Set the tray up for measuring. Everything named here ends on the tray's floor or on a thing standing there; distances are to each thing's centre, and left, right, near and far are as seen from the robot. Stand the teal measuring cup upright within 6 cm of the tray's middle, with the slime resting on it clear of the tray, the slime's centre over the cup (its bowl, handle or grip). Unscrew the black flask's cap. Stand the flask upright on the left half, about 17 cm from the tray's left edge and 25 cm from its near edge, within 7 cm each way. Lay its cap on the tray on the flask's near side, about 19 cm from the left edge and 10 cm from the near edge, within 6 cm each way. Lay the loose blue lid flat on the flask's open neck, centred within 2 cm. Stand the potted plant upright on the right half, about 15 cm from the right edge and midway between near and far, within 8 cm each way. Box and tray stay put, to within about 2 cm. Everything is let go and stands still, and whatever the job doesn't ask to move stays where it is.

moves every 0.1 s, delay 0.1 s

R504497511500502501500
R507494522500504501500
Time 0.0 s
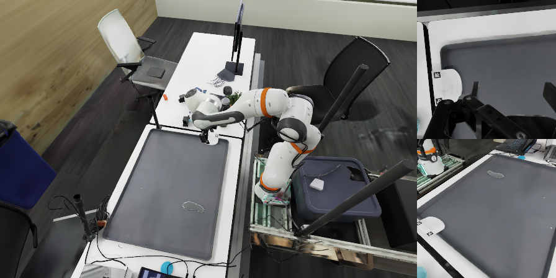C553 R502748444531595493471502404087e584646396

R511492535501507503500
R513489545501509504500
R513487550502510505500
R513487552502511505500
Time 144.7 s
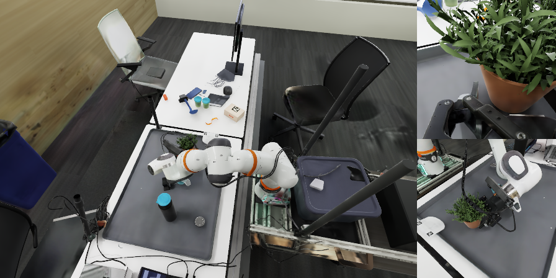C553 R462806464555541573580500440088e512703379

R475474466
R473469463
R473464462
R477453469
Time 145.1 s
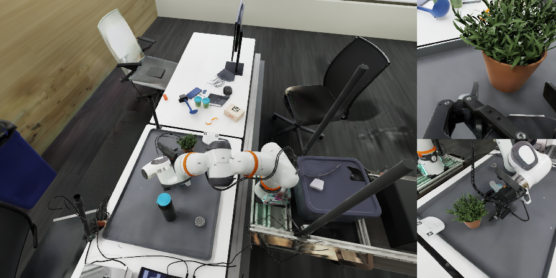C553 R455801456554541573581500441088e512703376

R482443475
R490437484500503499500
R496434491500503500500
R501443495
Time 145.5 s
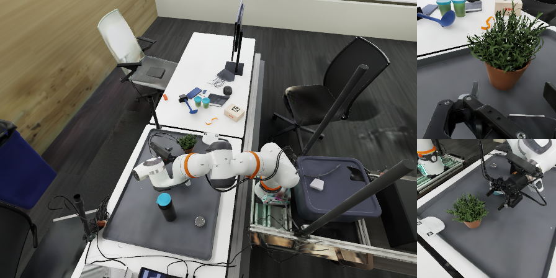C553 R448786448554541574580500441088e514701373

R503453497
R505469498
R506481498
R506488499501501498500
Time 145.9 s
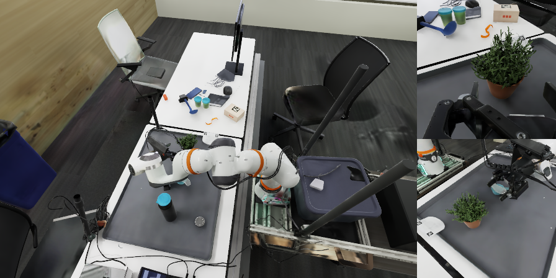C553 R447775447554543572580501440088e516695374

R506491499502501497500
R506491499502501498500
R504492499
R502494498
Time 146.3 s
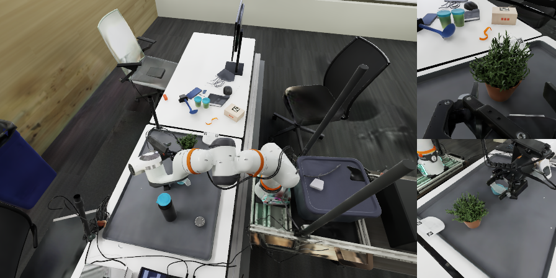C553 R448773447556541572579500439088e516695374

R502496498
R501498499
hold
hold
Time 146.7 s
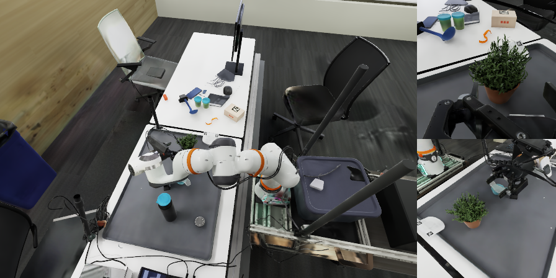C553 R448772447556540573579500439088e516694373

R501502499
R500502500
hold
hold
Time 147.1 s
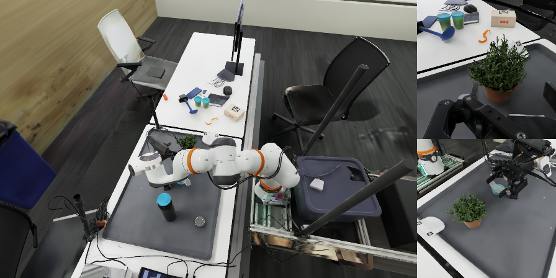C553 R449772446556540572579500439088e517694373

hold
hold
hold
hold
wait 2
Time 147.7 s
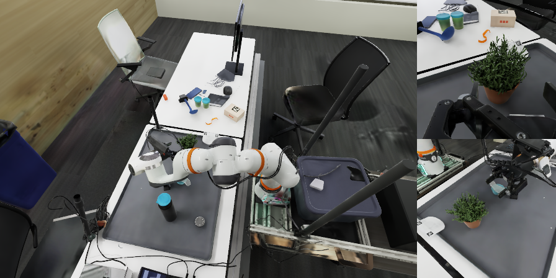C553 R449772447556540572579500439088e517694374

hold
hold
hold
hold
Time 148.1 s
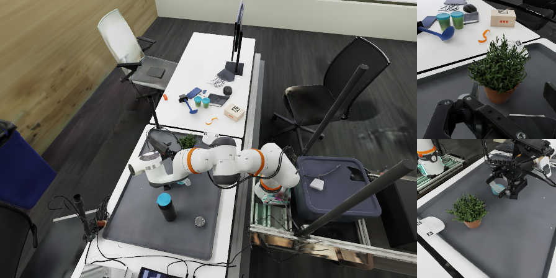C553 R449772447556541572579500439088e517694374

hold
hold
hold
hold
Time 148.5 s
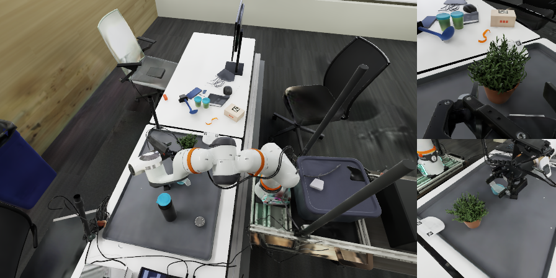C553 R449772447556541572579500439088e517694374

done
